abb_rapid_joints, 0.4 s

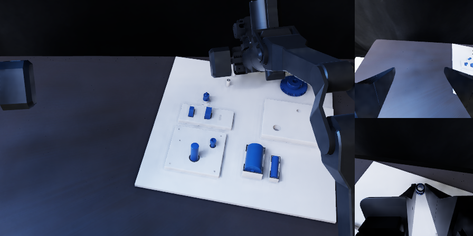R joints 4 131 101 -14 0 0, 603 -208 70, 70 5 -71, 7 -100 0, 12. L joints 0 69 74 -44 -1 0, 350 253 290, 77 1 -63, 1 -100 -1, 86. Camera -103 4 723, 64 -5 -76, -8 -100 0
T_ROB_R: MoveAbsJ [4.0,131.0,100.5,-14.5,0.0,-0.2], vmax, fine, tool0;
T_ROB_R: g_MoveTo 11.8;
T_ROB_L: MoveAbsJ [0.1,69.0,73.9,-44.2,-0.9,0.1], vmax, fine, tool0;
T_ROB_L: g_MoveTo 85.5;

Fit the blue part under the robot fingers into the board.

T_ROB_R: MoveAbsJ [5.7,136.1,106.4,-15.3,0.8,0.6], vmax, fine, tool0;
T_ROB_R: g_MoveTo 4.3;
